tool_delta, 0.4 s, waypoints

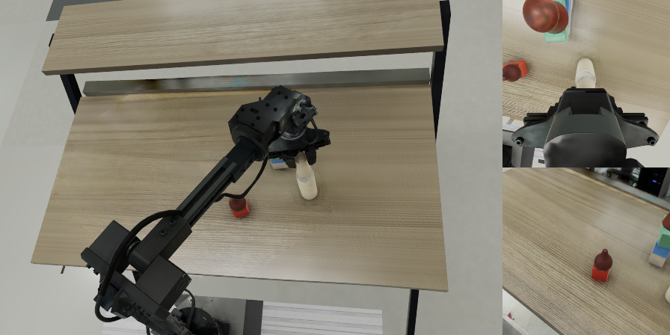R -53 608 289, 1 100 -1, 99 -1 16, 19. Camera 766, -19 89 41, 98 21 0

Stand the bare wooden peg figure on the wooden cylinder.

R502498515501500502488
